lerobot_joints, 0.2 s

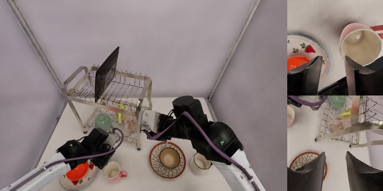R joints 36 77 108 -65 -22 -47, 237 -79 404, 40 76 -51, 87 -14 47, 33. L joints -40 73 61 -51 -2 -1, 210 143 150, 36 -24 -90, -61 -79 -3, 37. Camera -51 -56 877, 69 1 -72, 1 -100 0
{"right_j1.pos": 36.0, "right_j2.pos": 77.2, "right_j3.pos": 108.3, "right_j4.pos": -65.3, "right_j5.pos": -22.1, "right_j6.pos": -47.2, "right_grip.pos": 38, "left_j1.pos": -40.2, "left_j2.pos": 72.5, "left_j3.pos": 60.9, "left_j4.pos": -50.7, "left_j5.pos": -1.8, "left_j6.pos": -0.8, "left_grip.pos": 42}

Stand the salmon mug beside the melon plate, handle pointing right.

{"right_j1.pos": 36.0, "right_j2.pos": 77.2, "right_j3.pos": 108.3, "right_j4.pos": -65.3, "right_j5.pos": -22.1, "right_j6.pos": -47.2, "right_grip.pos": 38, "left_j1.pos": -41.7, "left_j2.pos": 73.7, "left_j3.pos": 59.2, "left_j4.pos": -49.1, "left_j5.pos": -1.1, "left_j6.pos": -3.8, "left_grip.pos": 43}
